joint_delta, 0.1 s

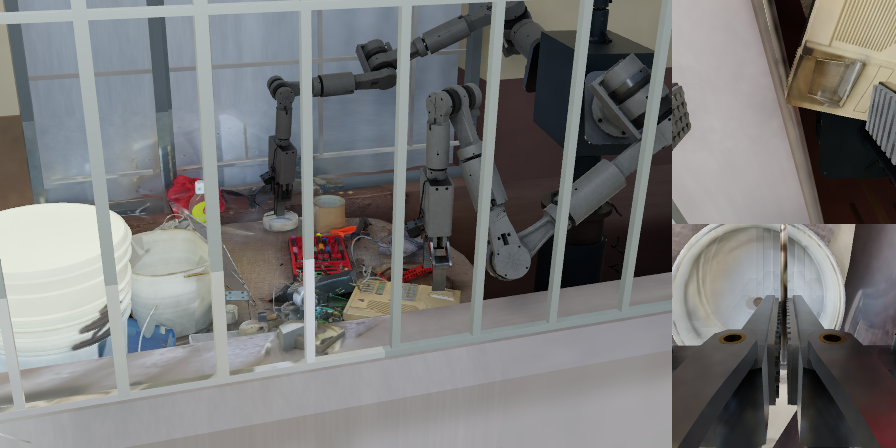R joints -27 82 74 -31 26 87 -5, 645 -300 44, 6 -16 -99, 35 -92 17, 3. L joints 38 81 -92 -110 -54 151 -54, 376 428 191, -2 -1 -100, -2 -100 1, 81. Camera 666 1770 871, -8 -92 -39, -100 8 0

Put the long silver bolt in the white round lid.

R507511506542490475488497
